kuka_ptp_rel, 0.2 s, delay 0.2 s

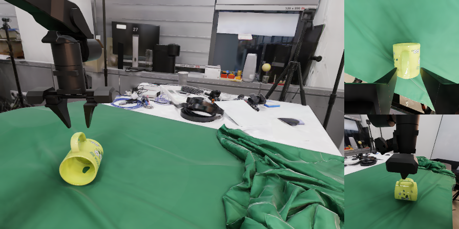R joints 12 126 110 -74 2 -16, 420 84 148, 3 -3 -100, 47 -88 4, 42. Camera 85 -298 352, 87 34 -34, 38 -92 6

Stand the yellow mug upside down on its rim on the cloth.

PTP_REL {A1 0.27, A2 1.16, A3 1.60, A4 -0.60, A5 0.20, A6 0.11}
GRIP(42.7)
